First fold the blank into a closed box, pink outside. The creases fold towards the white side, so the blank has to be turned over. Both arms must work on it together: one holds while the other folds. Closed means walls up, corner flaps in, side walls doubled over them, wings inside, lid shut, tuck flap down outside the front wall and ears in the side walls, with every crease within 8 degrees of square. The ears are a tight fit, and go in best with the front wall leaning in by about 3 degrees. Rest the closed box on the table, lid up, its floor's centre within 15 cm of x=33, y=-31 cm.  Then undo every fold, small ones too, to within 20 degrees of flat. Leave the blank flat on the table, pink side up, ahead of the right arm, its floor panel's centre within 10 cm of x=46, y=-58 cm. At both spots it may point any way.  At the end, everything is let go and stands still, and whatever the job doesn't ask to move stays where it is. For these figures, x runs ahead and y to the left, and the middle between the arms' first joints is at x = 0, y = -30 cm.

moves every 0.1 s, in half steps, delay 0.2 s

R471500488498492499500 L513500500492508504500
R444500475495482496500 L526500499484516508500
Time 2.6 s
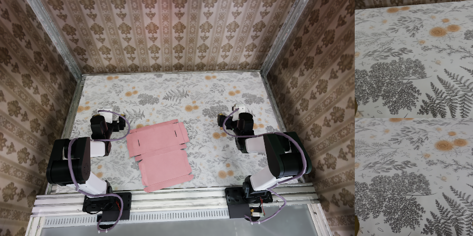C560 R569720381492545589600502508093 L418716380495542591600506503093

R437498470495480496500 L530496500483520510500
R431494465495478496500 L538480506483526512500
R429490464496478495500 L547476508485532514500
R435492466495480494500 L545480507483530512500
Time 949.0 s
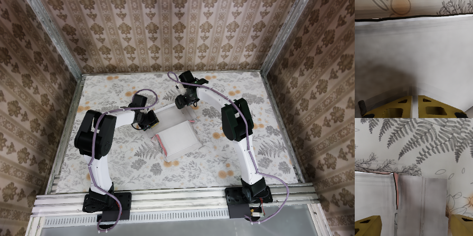C560 R509726403479593531587502550055 L474735378547584528576446536000

R498556513484506488500 L469566451478498516500
R504558501484504488500 L469566451478498516500
R515560484482504487500 L469564451478498516500
R528562483481504486500 L469566451478498516500
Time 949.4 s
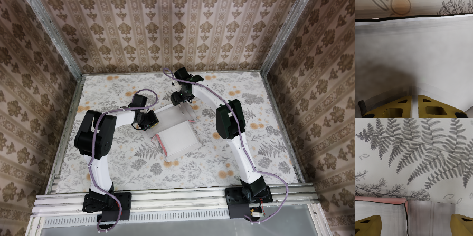C560 R505726409479592532587503550055 L474735378547584528576446536000

R535558494484504488500 L469566451478498516500
R539558502486504489500 L469566451480498517500
R545558504486504489500 L469566451478498516500
R546558512486502489500 L469564451478498516500
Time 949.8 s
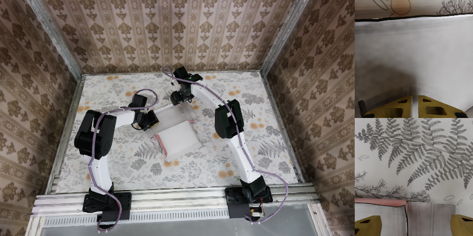C560 R506726408480593530587503549055 L474735378547584528576446536000

R539558512486500489500 L469564451478498516500
R531558509486498489500 L469566451478498516500
R524562495484498488500 L469564451478498516500
R519562492483498490500 L469564451480498517500
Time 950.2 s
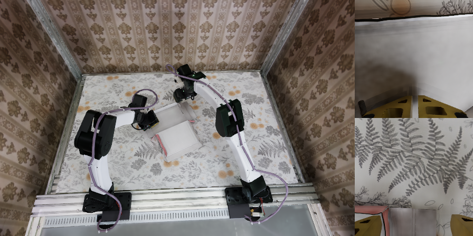C560 R510725414481593532588502547055 L474735378547584528576446536000

R516562492483498490500 L469566451478498516500
R515560496483498490500 L469566451478498516500
R517562498483498490500 L469566451478498516500
R520564490483498490500 L469564451478498516500
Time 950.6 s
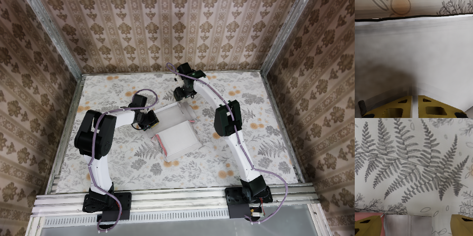C560 R509725415481593532588502547055 L474735378547584528576446536000

R524568481481498488500 L469566451478498516500
R525566477480498487500 L469566451478498516500
R521566478481498488500 L469566451478498516500
R520564480483500490500 L469564451478498516500
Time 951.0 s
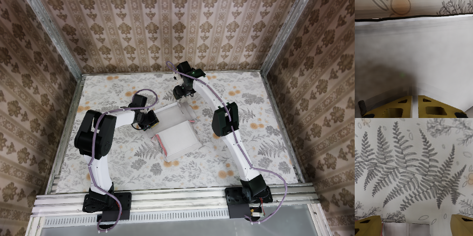C560 R509725417481593532588501548055 L474735378547584528576446536000

R520564480483500490500 L469566451478498516500
R520560483484500491500 L469566451478498516500
R516550485488500493500 L469566451478498516500
R509526492492500497500 L469566451478498516500
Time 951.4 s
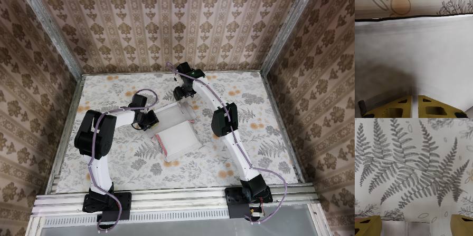C560 R510730416484595528588501548055 L474735378547584528576446536000

L469564451478498516500
R493494500 L469564451478498516500
R492492501 L469564451478498516500
R492490501 L469564451478498516500
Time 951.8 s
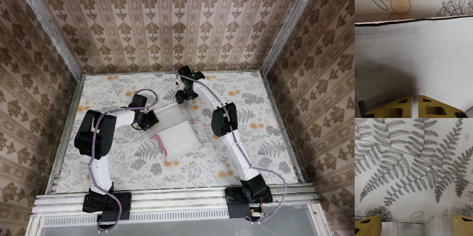C560 R513734414486596524588501547055 L474735378547584528576446536000

R493492502 L469566451478498516500
R495492504 L469566451478498516500
R496492505 L469566451478498516500
R498492503 L469566451478498516500
L469564451478498516500
L469564451478498516500
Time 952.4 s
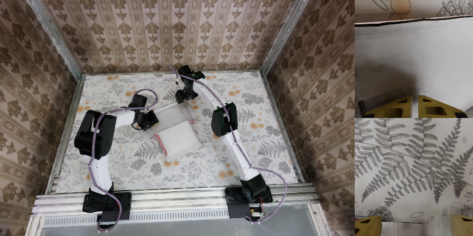C560 R512733415485596525588501547055 L474735378547584528576446536000

L469564451478498516500
L469566451478498516500
L469566451478498516500
L469566451478498516500
L469566451478498516500
L469564451478498516500
L469566451478498516500
L469566451478498516500
L469564451478498516500
L469564451478498516500
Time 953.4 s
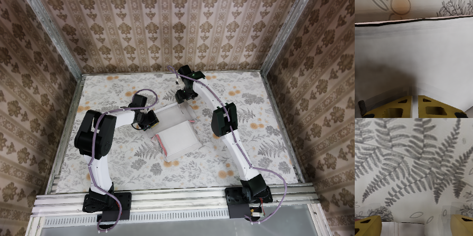C560 R513733415486596525588501547055 L474735378547584528576446536000

L469566451478498516500
L469566451478498516500
R505490476 L469564451478498516500
R511482448 L469564451478498516500
R482452431514498508500 L469566451478498516500
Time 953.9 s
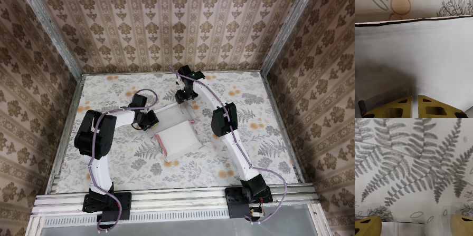C560 R513734414486596524588501547055 L474735378547584528576446536000

R441424433529498515500 L469566451478498516500
R417426464540498520500 L469566451478498516500
R413428499543502523500 L469566451478498516500
R414442510534500528500 L469566451480498517500
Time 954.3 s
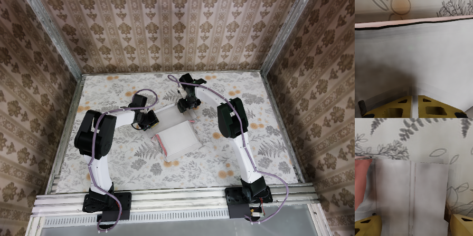C560 R515734400489597522588499548055 L474735378547584528576446536000

R424456510529500525500 L469566451480498517500
R448458513524504521500 L469566451480498517500
R460450517523506520500 L469566451478498516500
R461442518524506518500 L469564451478498516500
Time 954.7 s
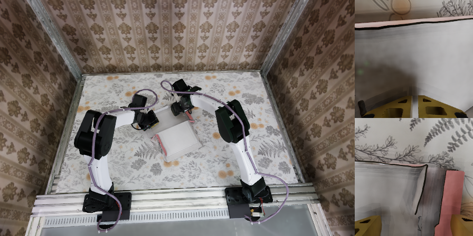C560 R505734397483593533587499550055 L474735378547584528576446536000

R461442518524504518500 L469564451480498517500
R461442515522504517500 L469564451480498517500
R467442517521504516500 L469566451478498516500
R474442518519504514464 L469566451478498516500
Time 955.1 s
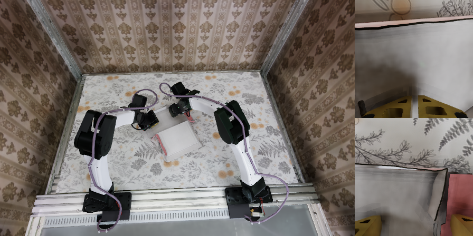C560 R502735396479591536587500550055 L474735378547584528576446536000

R481442518519506512464 L469564451480498517500
R483442520517506510481 L469564451480498517500
R483440520517504510500 L469566451478498516500
R484440521516504509500 L469566451478498516500
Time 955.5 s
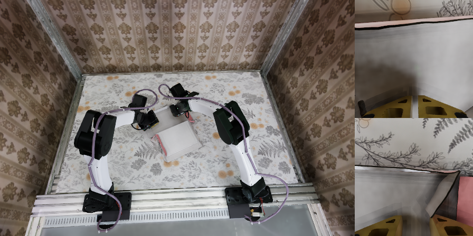C560 R501735396478590538587500550020 L474735378547584528576446536000

R487446520514504508500 L469566451478498516500
R492462514511504506480 L469566451480498517500
R496482512506504502480 L469566451480498517500
R498496506502502501494 L469564451480498517500
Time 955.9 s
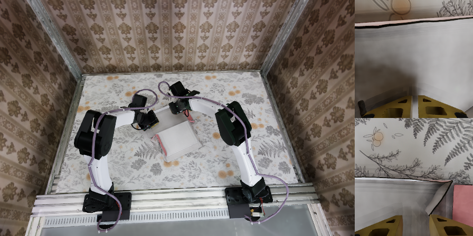C560 R499728398475587543587501549006 L474735378547584528576446536000

L469564451478498516500
L469566451478498516500
L469566451478498516500
L469564451478498516500
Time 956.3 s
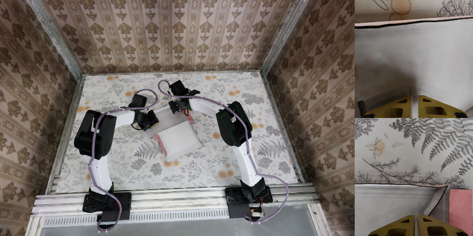C560 R499728398475586545588501548000 L474735378547584528576446536000

L469566451478498516500
L469566451478498516500
R501506498 L469564451480498517500
R501508498 L469566451478498516500
R501508498 L469564451478498516500
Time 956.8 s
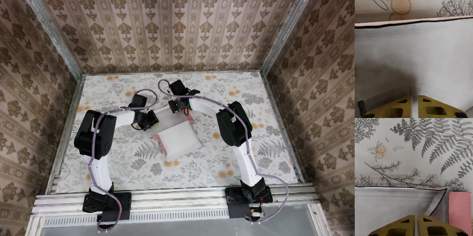C560 R499727399475586545588501548000 L474735378547584528576445536000

R501508498 L469566451478498516500
R501508498 L469566451478498516500
R501508498 L469566451478498516500
R501508498 L469566451478498516500
R501508498 L469566451480498517500
R501508498 L469566451478498516500
R501508498 L469566451478498516500
R501508498 L469566451478498516500
R501506498 L469566451478498516500
R501506498 L469564451478498516500
R500506497 L469564451480498517500
R500506497 L469566451478498516500
R500506497 L469566451478498516500
R501506498 L469566451478498516500
R501506498 L469566451478498516500
R502506497 L469564451480498517500
R501504498 L469564451478498516500
L469566451478498516500
L469566451478498516500
R530494493489504494500 L469566451478498516500
R560486487478508489500 L469564451478498516500
R564482485477508488500 L469564451478498516500
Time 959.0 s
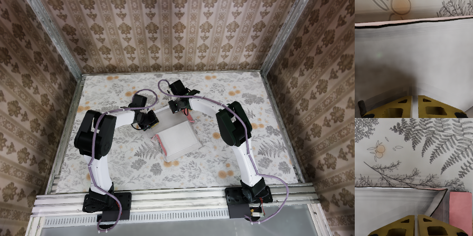C560 R499727398475586544588501548000 L474735378547584528576445536000

R567486488480510480500 L469566451478498516500
R563498483484510475500 L469566451478498516500
R557506478484508468530 L469566451478498516500
R561514479485510464530 L469566451478498516500
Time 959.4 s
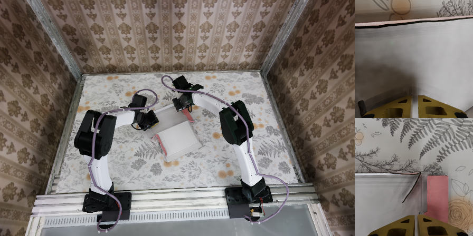C560 R507724398482591537590500544000 L474735378547584528576445536000

R549516482490508470532 L469566451478498516500
R539512485492506477514 L469566451478498516500
R528506489496504485507 L469566451478498516500
R519504494498504489500 L469564451478498516500
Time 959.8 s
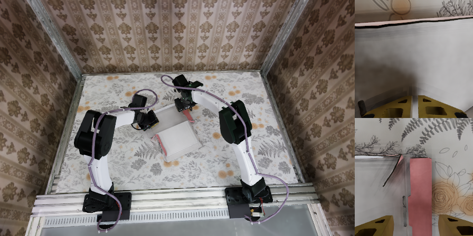C560 R512725396494595532590492542042 L474735378547584528576445536000

R515502496499504492500 L469564451478498516500
R514502498500504493500 L469566451480498517500
R513514500499504494514 L469566451478498516500
R508526499501502496514 L469564451478498516500
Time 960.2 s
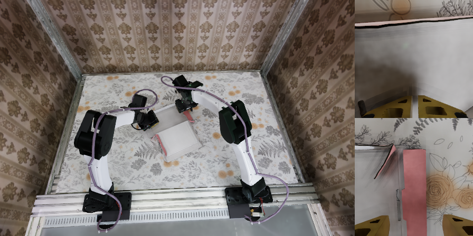C560 R513726395497595531590489541042 L474735378547584528576445536000

R504528498500502497507 L469566451478498516500
R502534497 L469564451478498516500
R503534500 L469566451478498516500
R503536500 L469566451478498516500
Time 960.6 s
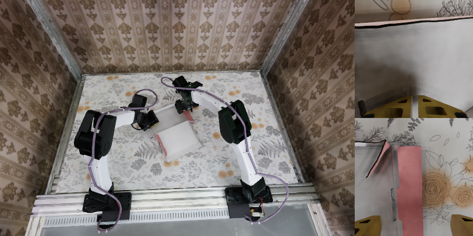C560 R514727395499595531590488541055 L474735378547584528576445536000

R500534500 L469564451478498516500
R499530502 L469566451478498516500
R500528503 L469566451478498516500
R500526503 L469566451478498516500
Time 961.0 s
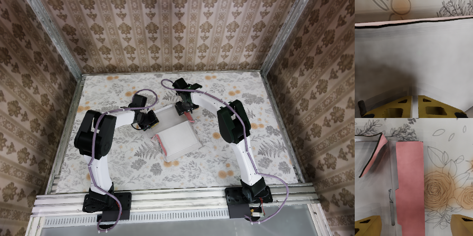C560 R514730395500595531590487541055 L474735378547584528576445536000

R502528501 L469566451478498516500
R502524501 L469566451478498516500
R500520500 L469566451478498516500
R500516500 L469564451480498517500
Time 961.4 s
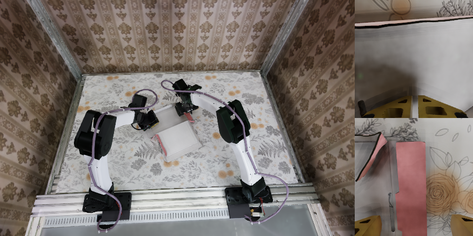C560 R514732395499595531590487541055 L474735378547584528576445536000

R500514500 L469566451478498516500
R500514500 L469566451478498516500
R500514500 L469566451478498516500
R500512500 L469566451478498516500
R500508500 L469566451478498516500
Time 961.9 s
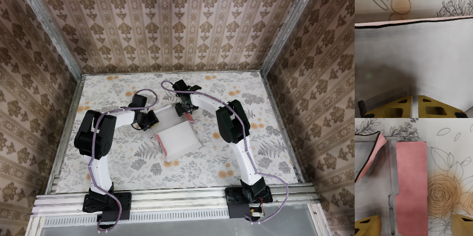C560 R514733395499595531590487541055 L474735378547584528576445536000

L469566451478498516500
L469566451478498516500
L469566451478498516500
L469564451478498516500
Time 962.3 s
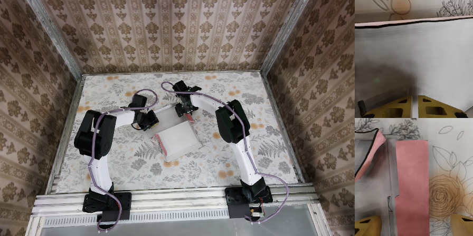C560 R514734395499595531591488541055 L474735378547584528576445536000

R512502504 L469564451480498517500
R524502511 L469566451478498516500
R532502514 L469566451478498516500
R538500519 L469566451478498516500
R544500521 L469564451478498516500
R542500517 L469564451478498516500
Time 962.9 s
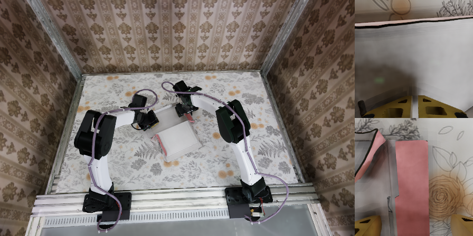C560 R514734396497595532591489540055 L474735378547584528576445536000

R542500511 L469566451478498516500
R540500507498496493500 L469564451478498516500
R544500508498496493500 L469566451478498516500
R547500511498498493500 L469564451478498516500
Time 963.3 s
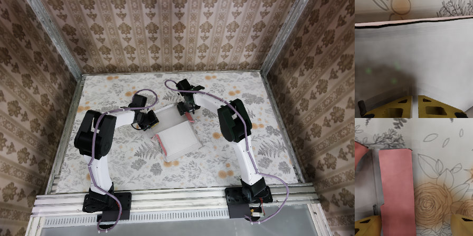C560 R516734398496595532591491540055 L474735378547584528576445536000

R550500510499500492500 L469564451478498516500
R550498510500500490500 L469566451478498516500
R550498510500500490500 L469566451478498516500
R550498510500502487500 L469566451478498516500
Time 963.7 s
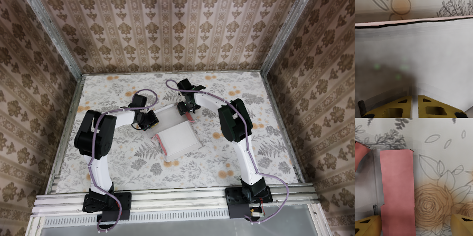C560 R516734398493595531591493541055 L474735378547584528576445536000

R550498510500502487500 L469564451478498516500
R550498510500502487500 L469564451478498516500
R550498510500502487500 L469566451478498516500
R550498510500502487500 L469566451478498516500
R550498510500502487500 L469566451478498516500
R550498510500502487500 L469566451478498516500
R550498510500502487500 L469564451480498517500
R553494510500502487500 L469564451478498516500
R556490512500502487500 L469566451478498516500
R556490512500502487500 L469566451478498516500
R556490512500502487500 L469566451478498516500
R556486512500504487500 L469564451478498516500
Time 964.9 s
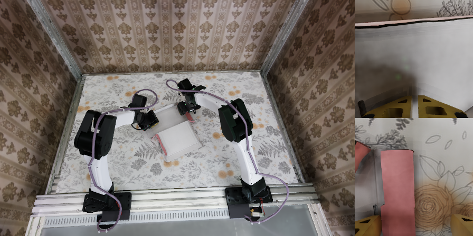C560 R516735398493595531591493542055 L474735378547584528576445536000

R556482512500504487500 L469564451478498516500
R556478512500504487500 L469566451478498516500
R556474512500504487500 L469566451478498516500
R558470513501504486500 L469566451478498516500
R558466513501504486500 L469566451478498516500
R556462515502504487500 L469566451478498516500
R556460515502504487500 L469564451478498516500
R556460515502504487500 L469566451478498516500
R556460515502504487500 L469566451478498516500
R556460515502504487500 L469566451478498516500
R556460515502504487500 L469566451478498516500
R554462515502504487500 L469566451478498519500
R546460515504504488500 L469566451478498519500
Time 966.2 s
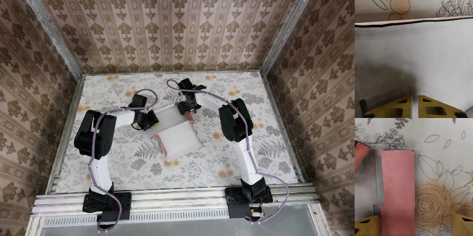C560 R518734398493595530590493543056 L474735378548583528576445535000

R539464515504504491500 L468564453478498519500
R536466515506504492500 L466564452477498518500
R536466515506506492500 L466564452477498518500
R536466515506506492500 L466564452477498518500
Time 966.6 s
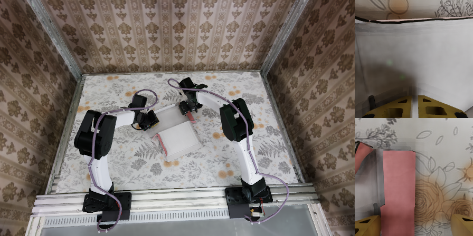C560 R518734398493595529590493543056 L474735378548583528576445535000

R536466515506506492500 L466564452477498518500
R536466515506506492500 L468564453477498518500
R536466515506506492500 L468564453478498519500
R536466515506506492500 L466564452477498518500
R536466515506506492500 L466564452477498518500
R536466515506506492500 L466564452477498518500
R536466515506506492500 L466564452477498518500
R538462516506506492500 L466564452477498518500
R538458516506506492500 L466564452477498518500
R538456516506506492500 L468564453477498518500
R538452516506506492500 L466564452477498518500
R538456516506504492500 L466564452477498518500
R536458515506504492500 L466564452477498518500
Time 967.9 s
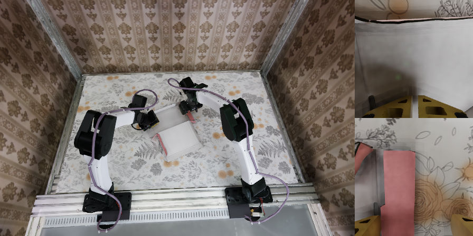C560 R519733398494596529590493543056 L474735378548583528576445535000

R535464514506504492500 L468564453477498518500
R527470511505504494500 L468564453477498518500
R497470500 L466564452477498518500
R473470492504492505500 L466564452477498518500
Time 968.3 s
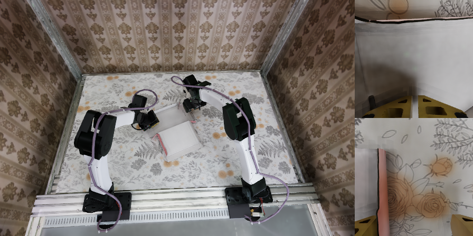C560 R528731401501595530592487538056 L474735378548583528576445535000

R469470494504492508500 L466564452477498518500
R470472497504494508500 L466564452477498518500
R472480497502494507500 L468564453477498518500
R482494497501496506500 L468564453477498518500
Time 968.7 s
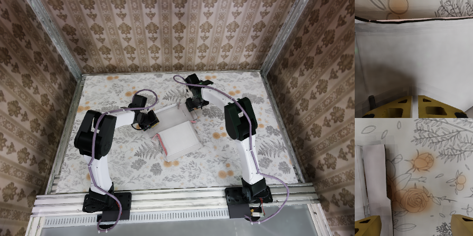C560 R527729401502595531591486538056 L474735378548583528576445535000

R491504496 L466564452477498518500
R498508496 L468564453477498518500
R500508497 L466564452477498518500
R501506498 L468564453477498518500
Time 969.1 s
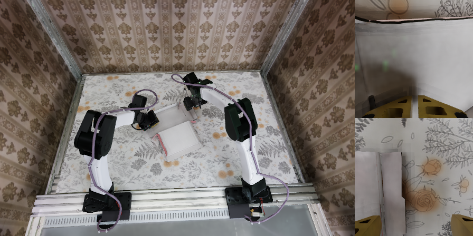C560 R525727401499595532591487540056 L474735378548583528576445535000

R501506498 L466564452477498518500
R503506500 L466564452477498518500
R503506500 L466564452477498518500
R503506500 L468564453477498518500
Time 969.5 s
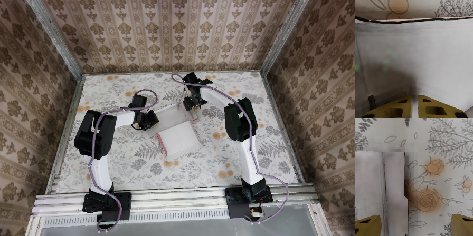C560 R525727400499595531591488540056 L474735378548583528576445535000

R503506500 L466564452477498518500
R503504500 L466564452477498518500
L466564452477498518500
L468564453477498518500
L468564453477498518500
L466564452477498518500
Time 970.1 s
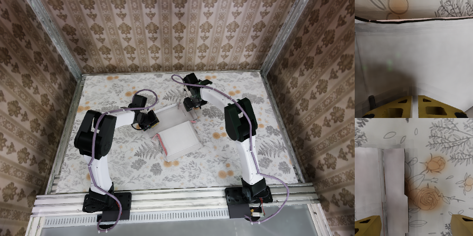C560 R525728400499595531591488540056 L474735378548583528576445535000

L466564452477498518500
L468564453477498518500
L466564452477498518500
L466564452477498518500
R509506502495500506500 L468564453477498518500
R518512503493498512500 L466564452477498518500
R525516504491498518500 L466564452477498518500
R532516504489498522500 L466564452477498518500
R521506506494498518500 L466564452477498518500
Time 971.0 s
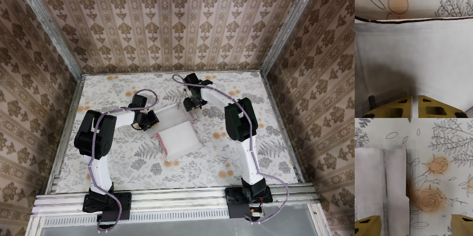C560 R526730400495596528591493541056 L474735378548583528576445535000

R504494505498496513500 L466564452477498518500
R492500504501494508500 L466564452477498518500
R492510504501496506500 L468564453477498518500
R493518502 L466564452477498518500
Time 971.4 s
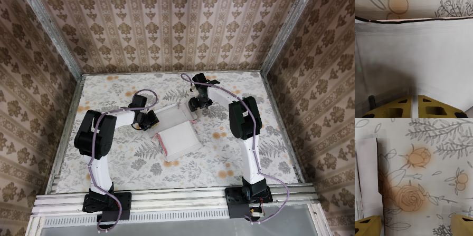C560 R530732401490596525592499540056 L474735378548583528576445535000

R496520499 L466564452477498518500
R497524500 L466564452477498518500
R498526499 L466564452477498518500
R497528500 L468564453477498518500
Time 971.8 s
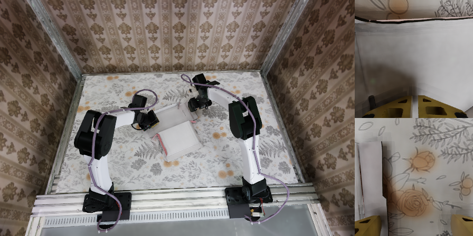C560 R530733401488596526591500540056 L474735378548583528576445535000

R498532499 L468564453477498518500
R498530499 L468564453477498518500
R500528497 L466564452477498518500
R500526497 L466564452477498518500
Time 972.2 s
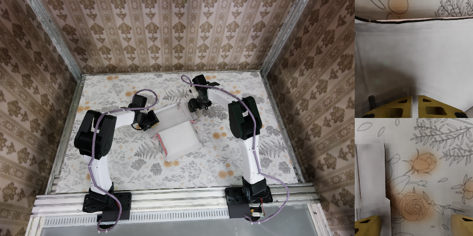C560 R530734401488595528591500541056 L474735378548583528576445535000

R499526494 L466564452477498518500
R499526494 L468564453477498518500
R500526493 L466564452477498518500
R502526494 L466564452478498519500
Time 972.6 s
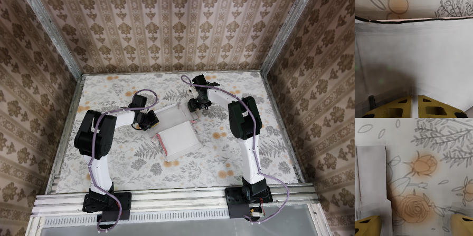C560 R529734402487595528591500541056 L474735378548583528576445535000

R502526494 L468564453477498518500
R504522495 L466564452477498518500
R504516495 L466564452477498518500
R504516495 L468564453477498518500
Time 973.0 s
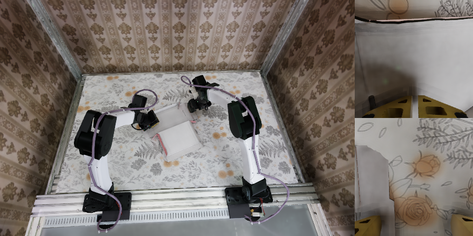C560 R529735402487595528591501542056 L474735378548583528576445535000

R504516495 L466564452477498518500
R504516495 L468564453477498518500
R504516495 L466564452477498518500
R504516495 L468564453477498518500
R502502494 L468564453477498518500
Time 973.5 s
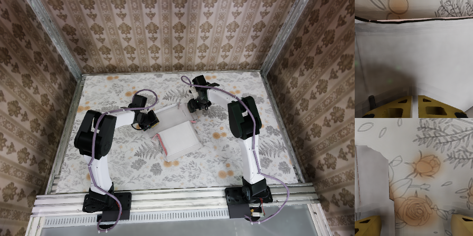C560 R529735402486595527591501542056 L474735378548583528576445535000

R502490494 L466564452477498518500
R502478494 L466564452477498518500
R502466494 L466564452477498518500
R501466496 L468564453477498518500
R498468499 L466564452477498518500
R470470490506500502500 L466564452477498518500
R443470479509500504500 L468564453477498518500
R449472481510502503500 L466564452477498518500
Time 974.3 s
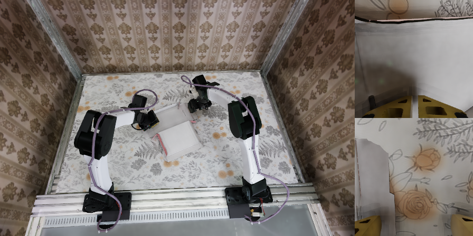C560 R530735400487596525591501542056 L474735378548583528576445535000

R431468473514502505500 L466564452477498518500
R419468464514504508500 L468564453477498518500
R421468465510502510500 L468564453477498518500
R398474466512498517500 L468564453477498518500
